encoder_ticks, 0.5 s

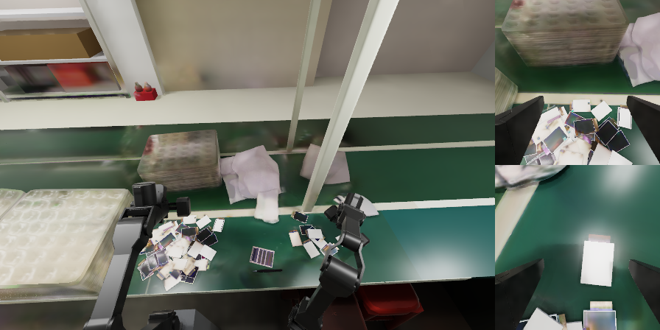R joints -35 105 71 -34 11 26, 318 -484 62, 19 -37 -91, -90 -44 -1, 86. L joints 1 70 74 -45 -1 1, 352 232 280, 76 4 -65, 3 -100 -2, 86. Camera -62 -54 881, 70 -1 -71, -4 -100 -2
1644,3240,2856,1659,2171,2348,86,2061,2849,2894,1540,2035,2054,86

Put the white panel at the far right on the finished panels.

1617,3266,2853,1665,2178,2371,86,2061,2849,2894,1540,2035,2054,86
